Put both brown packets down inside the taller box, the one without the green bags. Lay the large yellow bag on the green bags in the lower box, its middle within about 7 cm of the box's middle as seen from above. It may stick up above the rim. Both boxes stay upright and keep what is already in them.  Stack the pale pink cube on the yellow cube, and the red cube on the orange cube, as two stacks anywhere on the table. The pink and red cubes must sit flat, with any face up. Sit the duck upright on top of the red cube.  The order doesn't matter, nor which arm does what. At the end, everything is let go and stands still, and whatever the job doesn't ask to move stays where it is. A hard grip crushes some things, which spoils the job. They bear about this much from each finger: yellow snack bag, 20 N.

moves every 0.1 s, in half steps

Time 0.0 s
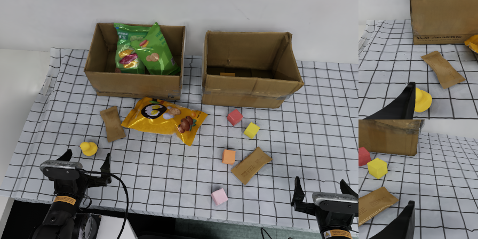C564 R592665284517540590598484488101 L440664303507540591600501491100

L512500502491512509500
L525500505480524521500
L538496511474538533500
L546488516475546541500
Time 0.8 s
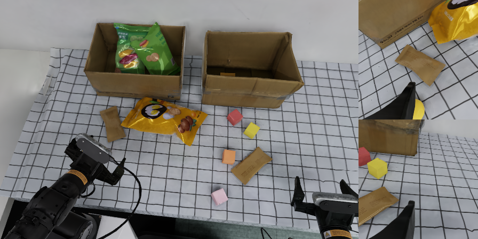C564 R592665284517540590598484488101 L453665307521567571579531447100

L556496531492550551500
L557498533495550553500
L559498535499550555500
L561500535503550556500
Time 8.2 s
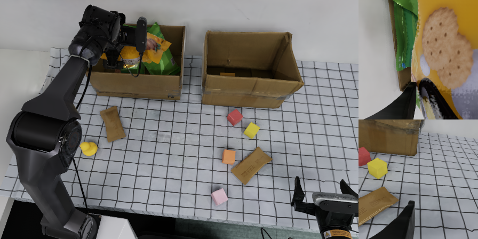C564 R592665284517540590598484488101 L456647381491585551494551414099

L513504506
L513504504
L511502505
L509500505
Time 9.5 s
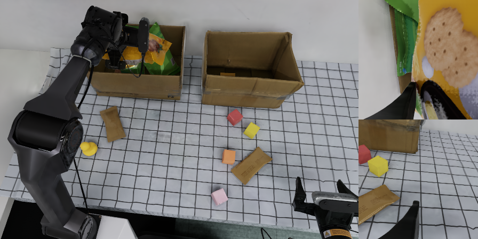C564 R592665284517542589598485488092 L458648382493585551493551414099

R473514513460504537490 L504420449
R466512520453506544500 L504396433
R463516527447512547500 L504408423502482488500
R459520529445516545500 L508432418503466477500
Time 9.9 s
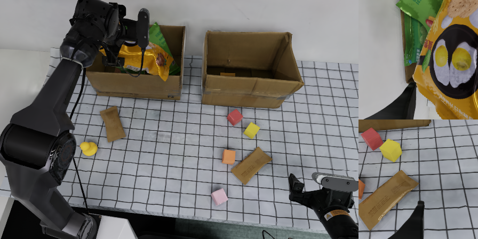C564 R586669286504570571599508486082 L460632373494584554499554416099

R460524533444524539500 L516472387498448464500
R460526535442530533500 L525500358491440457500
R461530539443536527500 L530518335488438453500
R457532542442538523500 L531520327488438451500
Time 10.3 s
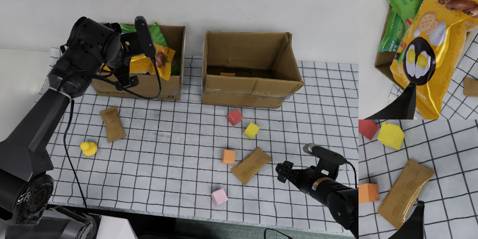C564 R579674292498590544592519466082 L467631351499587550536547419099

R455538544444544519500 L530522325488442449500
R451540546445548515500 L531522327488446449500
R447542547449554510500 L531522327485452445500
R446542549450556506500 L533520327483454442500
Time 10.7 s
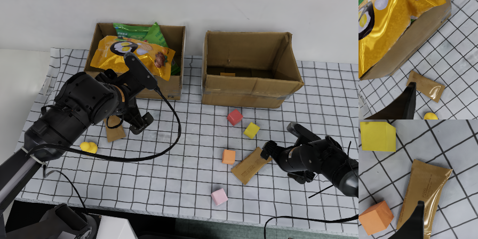C564 R571681300499599514578510438082 L473634322512588546568527432099

R455536542460550501500 L535520326476460438500
R464530531468542498500 L535520326470466435500
R478518515481526496500 L532520335462472438500
R489508505490514497500 L531520341456478441500
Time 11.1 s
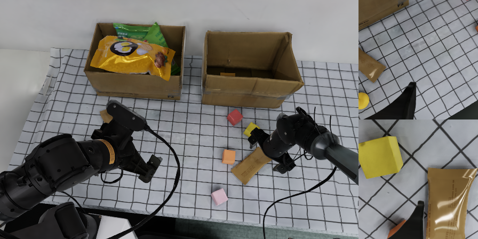C564 R565685306500600499563499422082 L480636294536586536582490444099

R496502500496504499500 L523516376460484455500
L515514407466490466500
L504510449480494482500
L497508478489496493500
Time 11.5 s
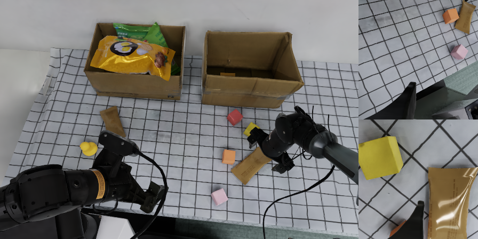C564 R565685306501600498562498422082 L483637279550583524581465452099

L493506493
L494506499
L492506501
L492506501
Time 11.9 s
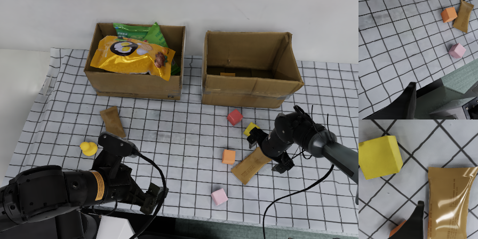C564 R565685306501600498562498422082 L484638279551583523580464452099

L494506501
L494506501
L496502500
hold
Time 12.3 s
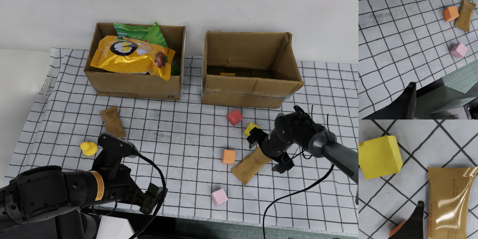C564 R565685306501600498562498422082 L483638279550583523581465453099

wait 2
R500518502500502500500
R499536504
R497546504
R497548504502504502500
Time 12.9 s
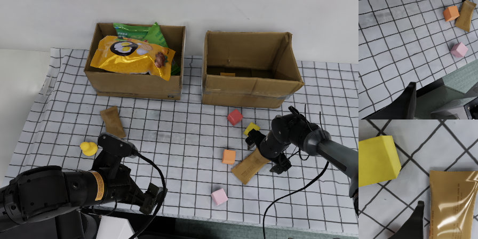C564 R565689306501600496562496422082 L483638279550583523581465453099

R498538502
R498530502
R500520500
R500514500
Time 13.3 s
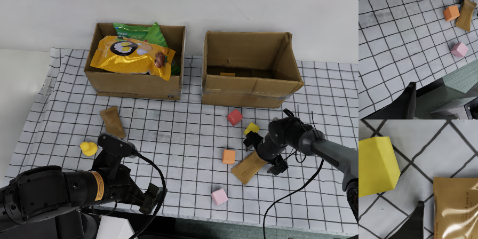C564 R564694306501600496562497421082 L483638279550584523581465453099

R500508498502502500495
R500506498502502500495
R500506498502502500490
R502506498500502500490
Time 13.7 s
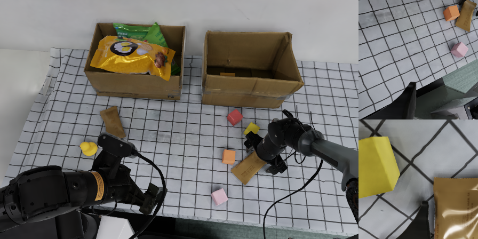C564 R564695306501600497561497421074 L483638279550584523581465453099

R502504500500502500490
R502502500500500500490
R500500500500500500490
R500500500500500500490
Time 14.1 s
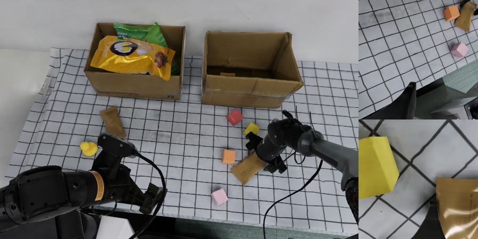C564 R564695306501600497561497421057 L483638279550584523581465453099

R500500500500500500490
R500500500500500500490
R500500500500500500490
R500500500500500500490
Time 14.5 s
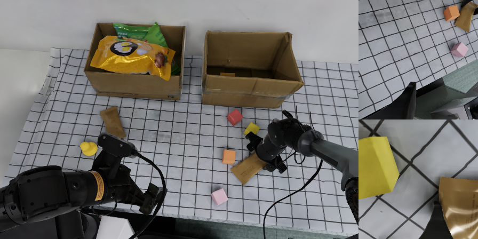C564 R564695306501600497561497421051 L483638279550584523581465453099

R500500500500500500495
R500500500500500500495
R500500500500500500495
R500500500500500500505
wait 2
R500472500
R500444500
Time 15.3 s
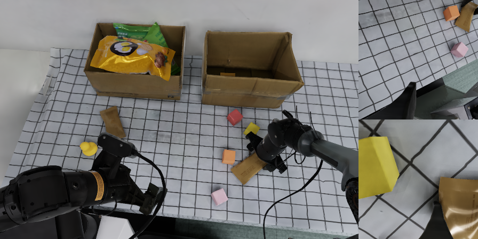C564 R564694306501600497561497421051 L483638279550584523581465453099

R499412508504490500500
R498392516510478499500
R494378547520462498500
R487372576528450497500
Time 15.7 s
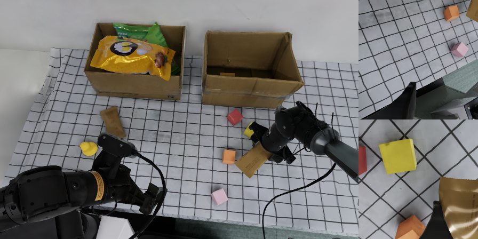C564 R564678311501600504570502428051 L483638279550584523581465453099

R484366601533444492500
R484366611537442489500
R484364615538444485500
R484368615536446483500
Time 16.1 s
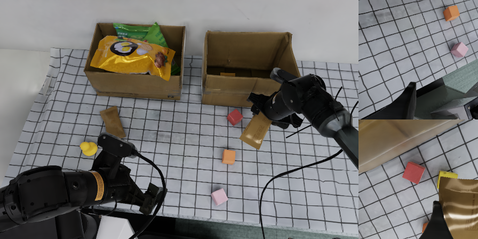C564 R561657330501597526588511454051 L483638279550584523581465453099

R483376619536450479500
R485382623533452478500
R484388629535456475500
R486390633535458475500
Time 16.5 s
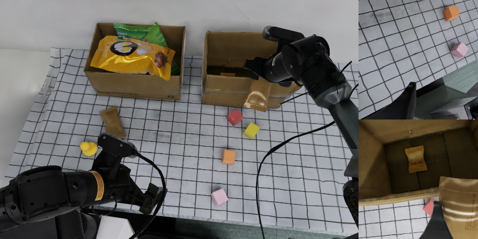C564 R558641349502591542597508477051 L483638279550584523581465453099

R488404629535464475500
R487416625535468477500
R489458608526478485500
R490494596519486492500
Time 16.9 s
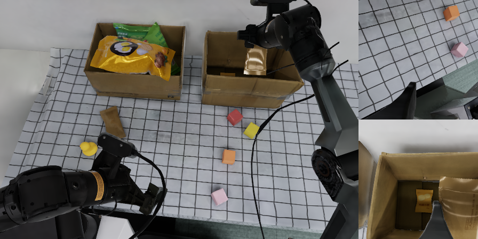C564 R554630373502580560600500497051 L483638279550584523581465453099

R491542570506494497500
R487572554496496499500
R482588536490494501500
R479592527486494504500
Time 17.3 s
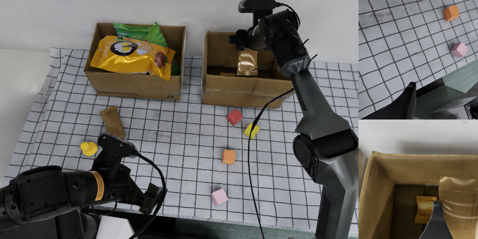C564 R552645380502583555600497500051 L483638279550584523581465453099

R478594521486494504500
R478598517486494504500
R478598515488494503500
R475600513488492503500
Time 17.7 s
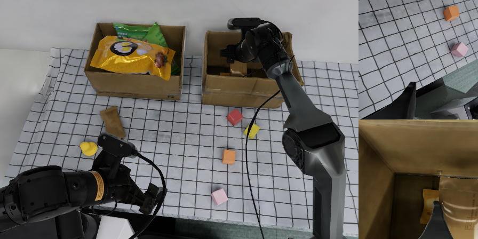C564 R549662382501588547600498502051 L483638279550584523581465453099

R477594511490492503500
R477586507492494503500
R478570505494494501500
R480556504
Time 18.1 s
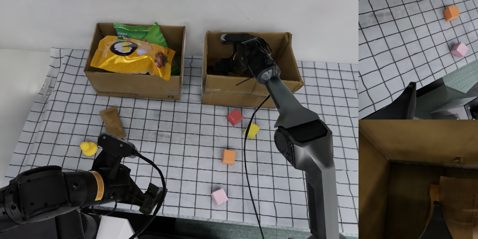C564 R547679382500592540600498504051 L483638279550584523581465453099

R484528504500496500521
R485504506502496502521
R489490505504498501512
R491482507
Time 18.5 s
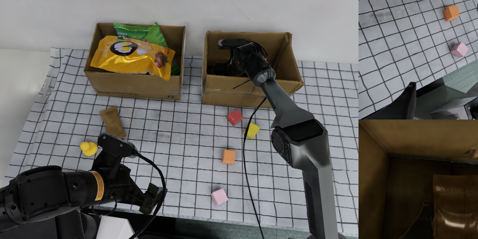C564 R546685382500592538600498505071 L483638279550584523581465453099

R493482507
R493482507
R495484505
R497488504
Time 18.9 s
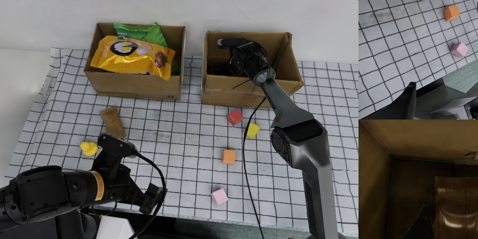C564 R545685382500592539600498506071 L483638279550584523581465453099

R497490504
R498490502
R498492502
R500496500
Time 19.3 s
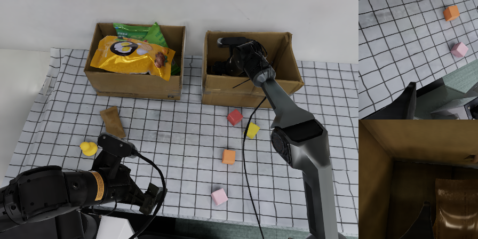C564 R545683382499592540600498506071 L483638279550584523581465453099

hold
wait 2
R500504498
R500504498
R500478496497502510500 L480496515504492498500
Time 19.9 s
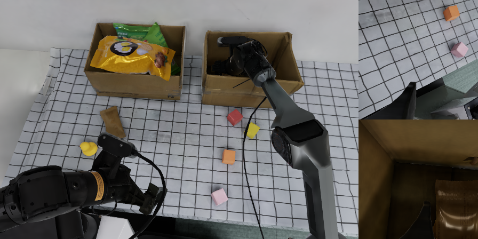C564 R545683383499591541600499506071 L483638279550583524581465453099

R499454492496504519500 L457492528508484497500
R495416476496508529500 L420486550518468498500
R496384466497510537500 L393486564526456501500
R490374451500508532500 L376486570531446508500
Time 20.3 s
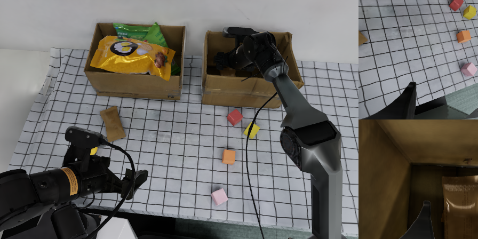C564 R542668380486590541599514502071 L470634287547577543587465466099

R480378440501506524500 L368482573534442514500
R467388432502502518500 L366484571529438525500
R459396429504502516500 L368484569526434529500
R436420427508488503500 L359482568518434534500
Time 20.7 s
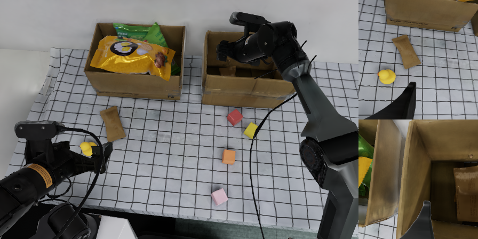C564 R537648370478586545597524502071 L448630298518572567598480495099

R421442431511478491500 L372480560514440534500
R440472457509480489500 L403482546507460527500
R445490467513474476500 L413480547503470522500
R471500481510482481500 L442484537502484514500
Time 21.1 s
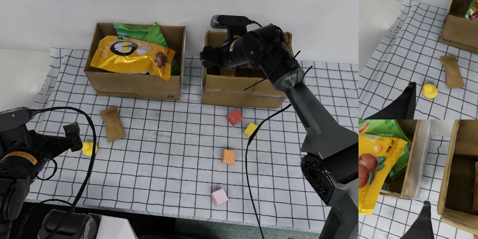C564 R526642362477585547597517516071 L430627305487569571597494524099

R463500478515476472500 L421480548500478516500
R446498470520466463500 L421482546500480514500
R431496462525458457500 L423484542500480514500
R414506454525456457518 L455490528501490508500
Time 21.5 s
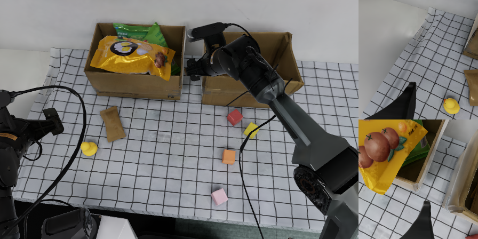C564 R516642356483584552593497536075 L417625310473568568593502536099

R405516449523458459518 L482494518
R394544443508476483509 L493498511
R388570441492492503500 L497500510
R381594448486502516500 L497500510
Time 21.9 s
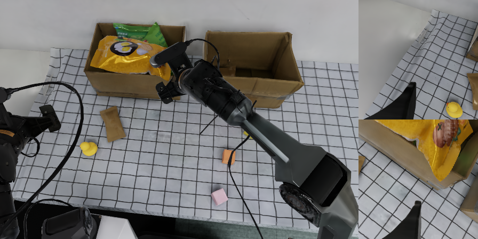C564 R498647346482582554586487549088 L416624311471568568593503537099

R376606457484502518500 L499500510
R367604470494494515500 L499498506
R363600481503486512500
R358590490512482513500
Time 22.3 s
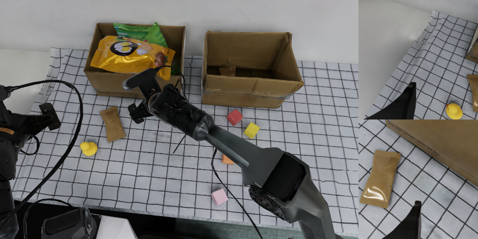C564 R480662340475583550585495552088 L416624312471568568593503537099

R358584494516480514500
R362582495518480516500
R367580497519482520500
R393564497516486518500
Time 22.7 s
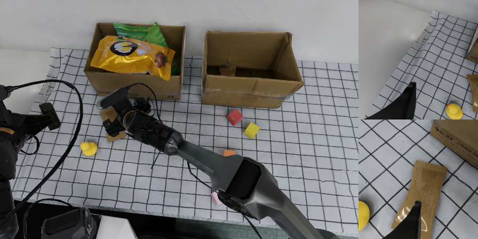C564 R457677338462576553579497561088 L416624312471568568593503537099

R417548498512490517500
R454524502507494509500
R478508505505498505500
R495500505
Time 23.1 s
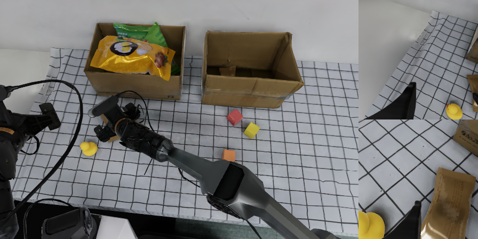C564 R447684337455571554576499565088 L416624312471568568593503537099

R499500504
R499502504
R499502504
R500504504
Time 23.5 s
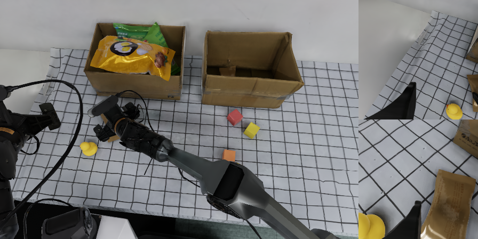C564 R447683338454570555576499565088 L416624312472568568593503537099

R500504502
hold
hold
hold
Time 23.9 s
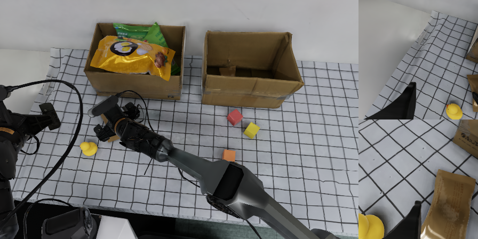C564 R447684338455570555576498565088 L416624312472568568593503537099

hold
hold
hold
R497518504500498500500
R493536509
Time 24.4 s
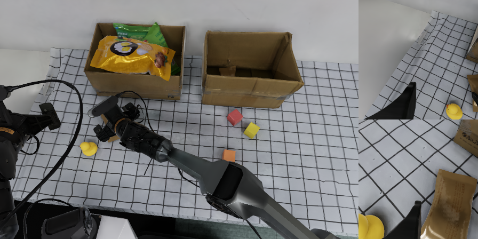C564 R446685338454570555576499565088 L416624312472568568593503537099

R491548511500496500500
R491550511500494500500
R491538511
R494524513
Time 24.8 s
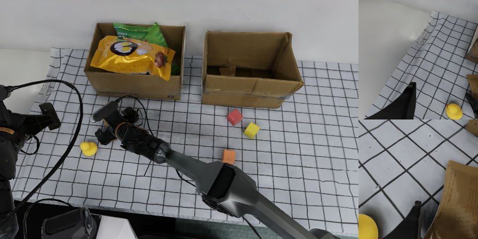C564 R444693339453570554574498567088 L416624312472568568593503537099

R497512510
R501506508
R503504506498500498495
R505502505498500498495
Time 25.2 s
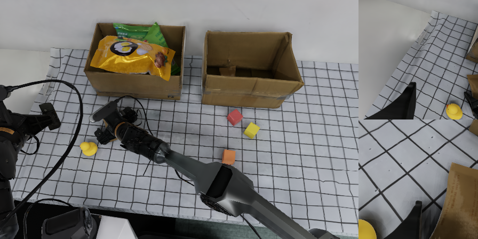C564 R443694339451569554573499568085 L416624312472568568593503537099

R507504505498500498490
R508504503498500498490
R508504503498500498490
R508504503498500498490
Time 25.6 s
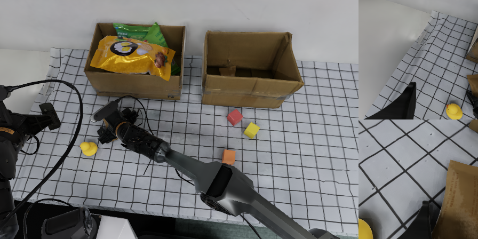C564 R443695340452570553573499568073 L416624312472568568593503537099

R504498501500500500490
R502498500500500500490
R498496500500500500490
R498496500500500500490
